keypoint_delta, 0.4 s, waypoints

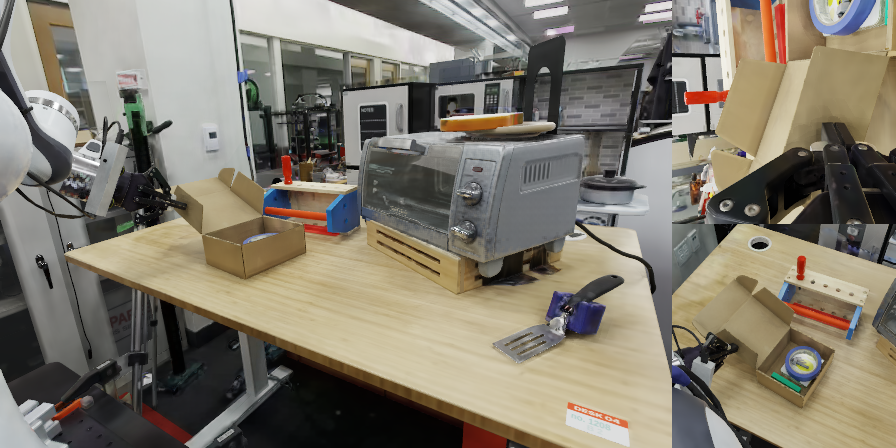R -363 190 813, 70 48 53, -33 87 -35, 0. Camera 320, -2 30 95, 100 6 0

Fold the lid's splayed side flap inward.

R504495500497508497499500499
